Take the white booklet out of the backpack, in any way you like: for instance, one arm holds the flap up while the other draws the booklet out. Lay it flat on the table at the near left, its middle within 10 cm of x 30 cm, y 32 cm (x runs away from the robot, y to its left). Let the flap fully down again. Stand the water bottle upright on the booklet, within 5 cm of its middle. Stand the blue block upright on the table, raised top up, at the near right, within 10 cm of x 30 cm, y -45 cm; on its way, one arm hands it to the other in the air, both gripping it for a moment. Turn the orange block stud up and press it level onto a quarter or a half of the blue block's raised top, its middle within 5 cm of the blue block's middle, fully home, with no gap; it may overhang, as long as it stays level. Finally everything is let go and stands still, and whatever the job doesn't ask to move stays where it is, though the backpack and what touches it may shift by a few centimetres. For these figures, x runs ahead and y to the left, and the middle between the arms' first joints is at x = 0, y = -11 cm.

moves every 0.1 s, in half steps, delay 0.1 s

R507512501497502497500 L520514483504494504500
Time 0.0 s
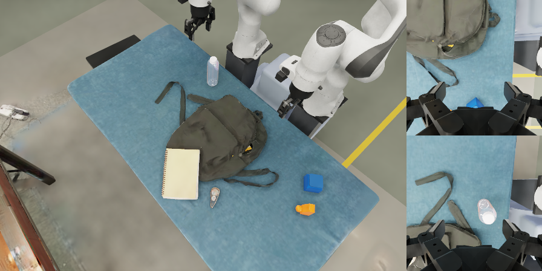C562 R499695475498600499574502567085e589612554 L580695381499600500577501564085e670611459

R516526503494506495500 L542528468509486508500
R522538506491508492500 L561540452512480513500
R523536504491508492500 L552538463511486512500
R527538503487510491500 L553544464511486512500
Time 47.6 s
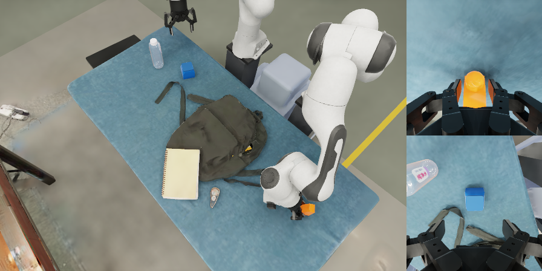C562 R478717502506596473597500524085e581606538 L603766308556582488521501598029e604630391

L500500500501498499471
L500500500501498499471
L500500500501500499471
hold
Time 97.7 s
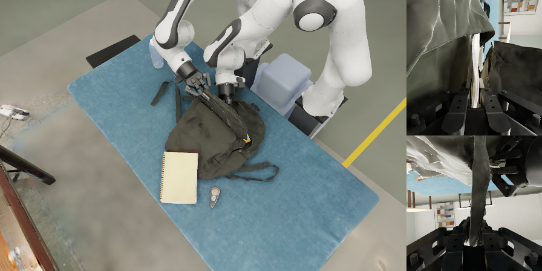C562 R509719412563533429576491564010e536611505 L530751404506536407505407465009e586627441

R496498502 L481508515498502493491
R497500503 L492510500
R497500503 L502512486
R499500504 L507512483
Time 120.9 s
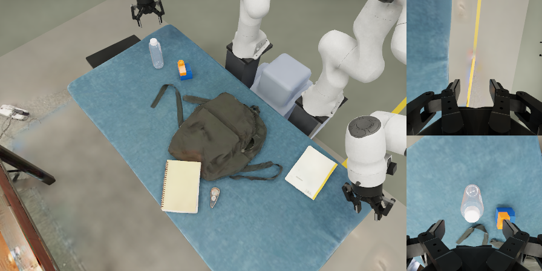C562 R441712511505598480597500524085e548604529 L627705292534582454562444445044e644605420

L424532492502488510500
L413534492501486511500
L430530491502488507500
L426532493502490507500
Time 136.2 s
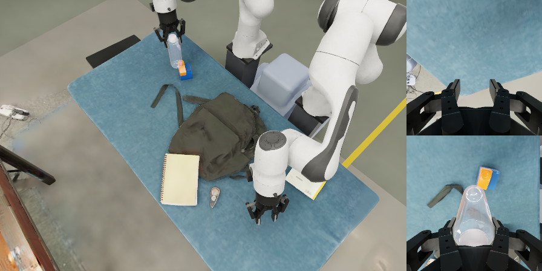C562 R471708475510598482590499543048e569604528 L557722290509589456598501521044e611617405

R579476453500494503490 L579466477499498499500
R564476464 L561470479
R566476462500496503490 L567468479497498500500
R568476459500496503490 L570468479497498500500
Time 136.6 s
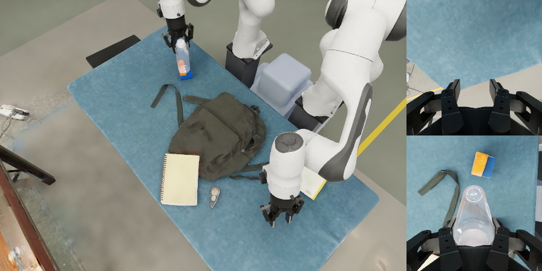C562 R481708467511598482587499549047e574604529 L568719288511589457597500525044e615614406

R575476454499494501490 L579466477497498500500
R563476465 L562470478
R564476464500496503490 L567468479500500500500
R567476461500496503490 L571466477499498499500
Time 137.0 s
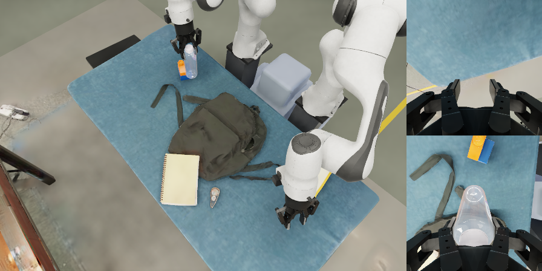C562 R489709460512598482585499553047e576605530 L578717286512589457596500528044e619613407

R574478453500494503490 L579464474499496499500
R560478465e540510522 L564468476
R563478465500498503490e538510523 L568466478499498499500
R564478461500496503490 L571464477
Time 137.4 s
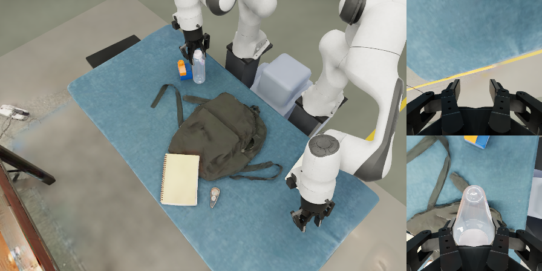C562 R499709452514598483581499558047e579605531 L590715284514589457595500532044e624611408

R571478453499494504490 L582462474499498499500
R556478464 L565466478
R557478460499498504490 L571466477497498500500
R557478457499496504490 L574466477499498499500
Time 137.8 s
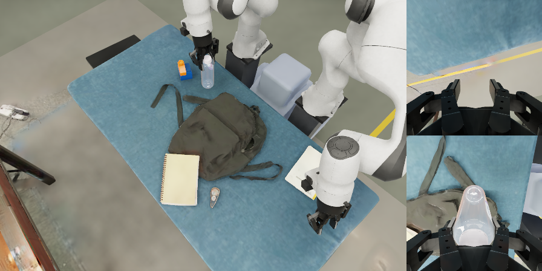C562 R508709445515598484578498563047e580605532 L600712282516589457594500535044e627610409

R564480449499496504490 L582464474499498499500
R548478457498498506490 L567466476
R551476452498498506490 L569464476499498499500
R552476447499496504490 L572464476497498500500
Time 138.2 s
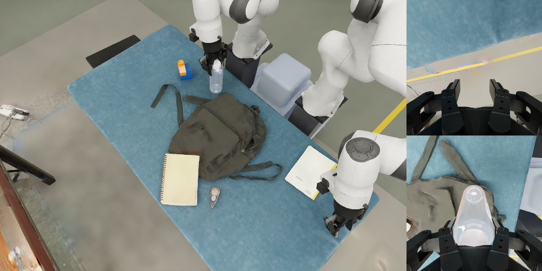C562 R518709438515598485574498567047e581606533 L612709280517589458592500538044e631609409

R560476438499494504490 L582462474497496500500
R546476448 L565468478
R549480442499496501490 L569466476499498499500
R553482437497494500490 L572466476499498499500
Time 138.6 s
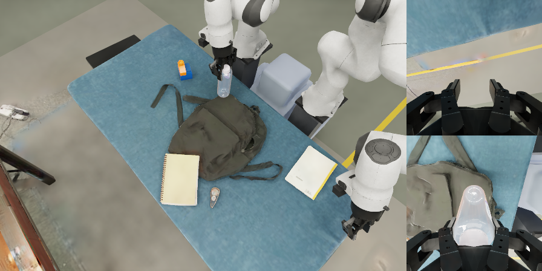C562 R527708432514598486570500571047e582606533 L623707278519589458591500542044e634608410

R559486427497494500490 L581462473499496499500
R547488438 L565466475
R550488435499496499490 L540470479
R553488432500494497490 L514474481
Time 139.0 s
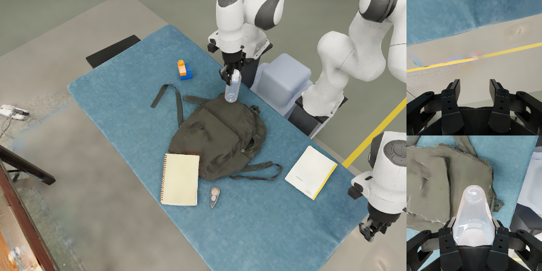C562 R534708425514598487567501574047e581606532 L633705277522588458590499545044e636608410

R561488423500492497490 L499478483
R547488435 L496480483
R550490432500496497490 L496480483
R551490430499494499490 L496480483
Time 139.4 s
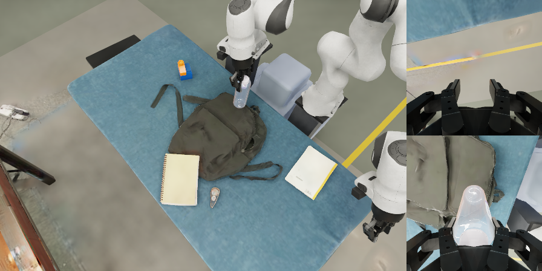C562 R544708417516598487562500578047e578605528 L634705277522588458590499545044e636608410

R559490424500492500490 L496480483
R546488436 L499484486
R547488435501494501490 L501492490
R546488434503492503490 L503500497
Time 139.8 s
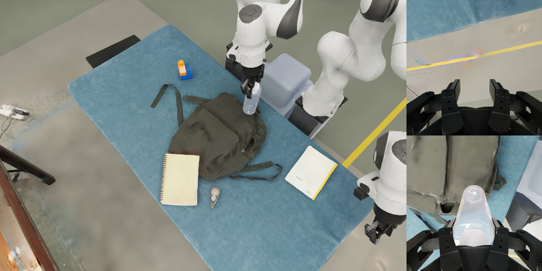C562 R554708409518597487558500581047e575605524 L633702275520588457590501543044e636608410

R551490425502490504490 L503504500
R540490437500492503490 L503506500
R544490432501492501490 L501504499
R545490431501492501490 L501504499
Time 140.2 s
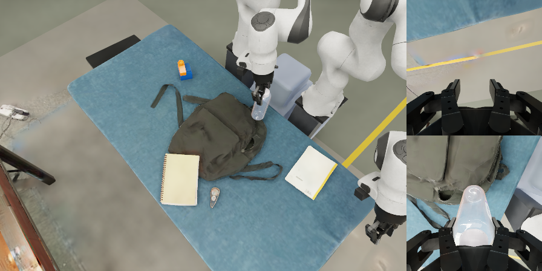C562 R562708403519598488554500584047e571605519 L634702275520588458590500543044e636608410

R553490422500490503490 L500502497
R544488432500494503490 L500502497
R547488429501494501490 L500502497
R549488426501492501490 L500502497
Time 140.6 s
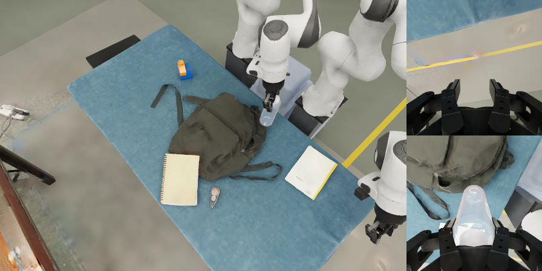C562 R570709395519598490549500587047e565605513 L634702275520588458590500543044e636608410

R556488419499490501490 L500502497
R543486431500494500490
R547488429499494499490
R548490425499492501490
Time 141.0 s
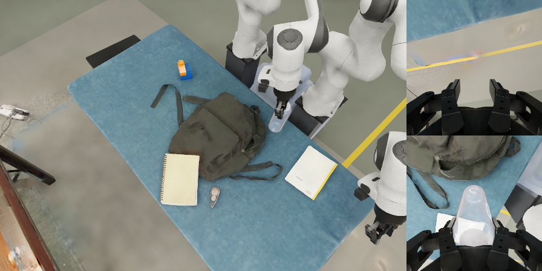C562 R579709388519598491544499590047e558607505 L634702275521588458590500543044e636608410

R556488419499490501490
R544486429499494501490
R545492428500496500490
R541498427501498501490
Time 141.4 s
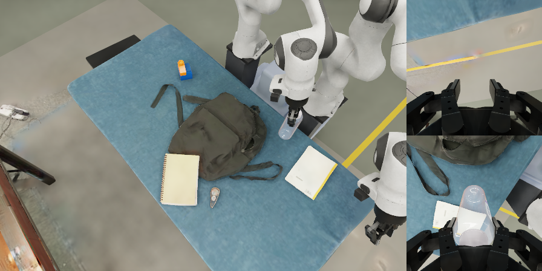C562 R589710380520598492538500592047e553611496 L634702275521588458590499543044e636608410

R545502422502498504490
R533498436e492540434
R536504433
R534508431
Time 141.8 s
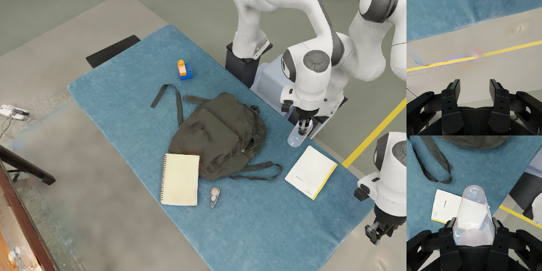C562 R599714372522597493535499594047e551618485 L634702275521588458590499543044e636608410

R540512425500504506490
R527504436
R530510433
R528514429499506504490
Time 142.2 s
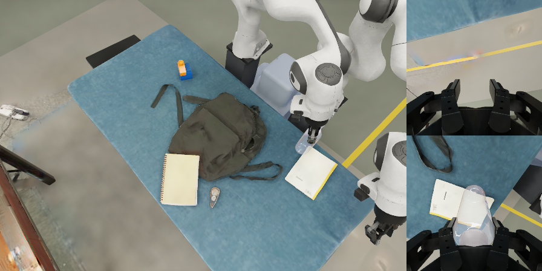C562 R607719366522597494534498594047e552624476 L634702275521588458590499543044e636608410

R534518423498506506490
R523510435499506504490
R527512433499506504490
R526512432499506504490
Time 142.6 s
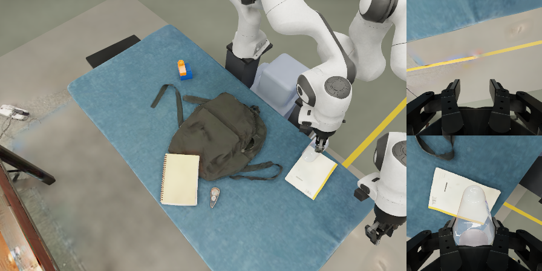C562 R615726359522597494534498594047e555632468 L634702275521588458590499543044e636608410

R524510428498506506490
R521508431498506506490
R507510444498508506490
R490510457498508506490
